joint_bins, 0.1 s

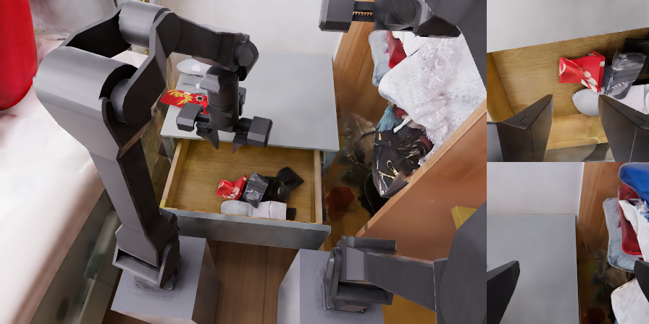R joints 1 70 74 -44 1 0, 353 -159 615, 77 -1 -64, -1 -100 1, 86. L joints -17 100 61 -54 0 -8, 267 78 358, -5 1 -100, -16 -99 0, 34. Camera -108 0 879, 55 6 -84, 11 -99 0

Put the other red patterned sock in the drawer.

128 128 128 128 128 128 254 129 128 129 129 128 129 102
